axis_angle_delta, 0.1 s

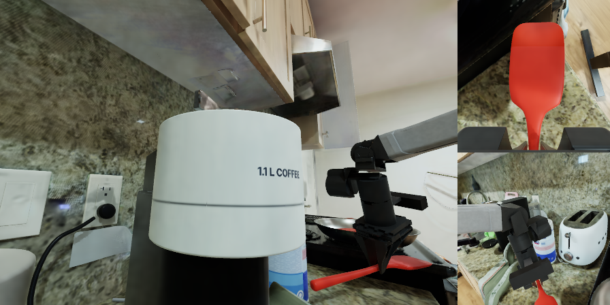R 446 -123 78, -5 -36 -93, -88 46 -13, 15. Camera 398 438 243, 65 -73 19, -75 -66 2

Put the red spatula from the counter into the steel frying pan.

position: 0.2 -0.4 7.7; rotation: -0.31 -0.89 0.33 9.8; gripper: 0.0
